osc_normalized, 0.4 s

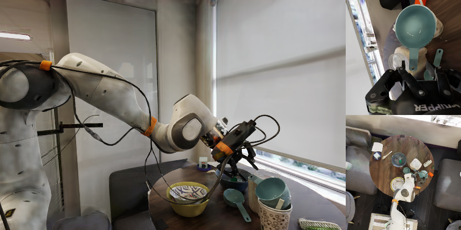R 651 -166 175, 62 -25 -74, -70 24 -67, 53. Camera 171 -556 418, 44 89 -7, 90 -44 -2

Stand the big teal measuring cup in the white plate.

[0.047, -0.018, -0.059, 0.003, 0.001, 0.009, -0.22]
